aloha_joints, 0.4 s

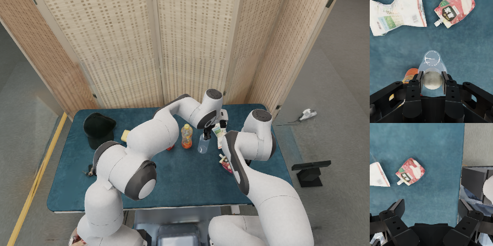R joints -3 -40 -6 -153 -4 113 38, 326 -307 302, -1 1 -100, -100 0 1, 85. L joints -27 19 -15 -101 7 118 0, 488 -158 243, 0 3 -100, -100 -2 0, 29. Camera -115 -26 1236, 57 -2 -82, -3 -100 0
[-0.475, 0.324, -0.258, -1.766, 0.116, 2.059, -0.005, 0.34, -0.059, -0.694, -0.113, -2.675, -0.063, 1.967, 0.663, 1.00]

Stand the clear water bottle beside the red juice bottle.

[-0.428, 0.068, -0.263, -2.091, 0.023, 2.153, 0.045, 0.00, -0.059, -0.694, -0.113, -2.675, -0.063, 1.967, 0.663, 1.00]
